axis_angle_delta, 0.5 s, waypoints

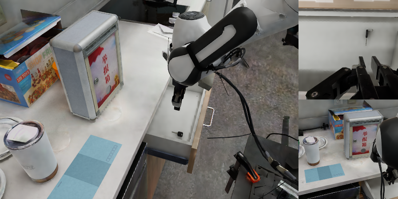R 585 -60 178, 2 0 -100, -31 95 -1, 18. Camera 290 518 808, 43 -59 -68, -81 -59 0

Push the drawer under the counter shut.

position: -8.4 -5.2 2.8; rotation: -0.91 -0.34 -0.24 5.5; gripper: 0.3
